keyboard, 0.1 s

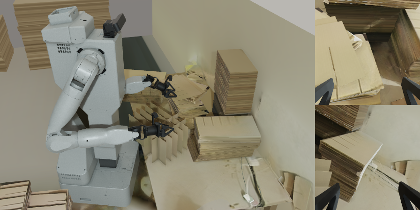R 71 1105 1374, 93 10 34, 35 -39 -85, 76. L 122 1124 1795, 87 49 1, 5 -6 -100, 89. Camera 1420, 0 56 83, 100 0 0

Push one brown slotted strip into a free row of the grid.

R> d1 r2 w5 k1 q2 l1 L> a1 w3 k1 q1 x1
